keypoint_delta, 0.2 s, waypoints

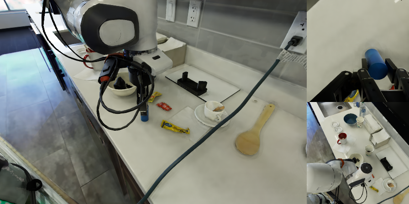R -32 344 379, 0 100 -1, 1 1 100, 30. Camera 393, 0 64 77, 100 0 0

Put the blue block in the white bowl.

R499484501500500529500500469
